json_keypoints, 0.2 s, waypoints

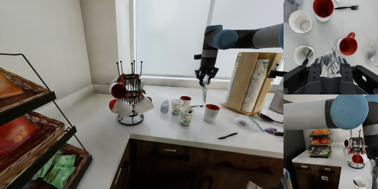R 460 -442 293, 1 -17 -99, -68 -73 12, 31. Camera 277 341 475, 62 -70 -36, -74 -67 1
{"arm": {"points": [458.9, -421.4, 410.8, 477.3, -423.0, 289.5, 442.5, -460.3, 295.6]}}

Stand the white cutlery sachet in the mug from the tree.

{"arm": {"points": [431.1, -500.1, 395.3, 429.6, -507.4, 275.1, 415.9, -522.0, 277.9]}}
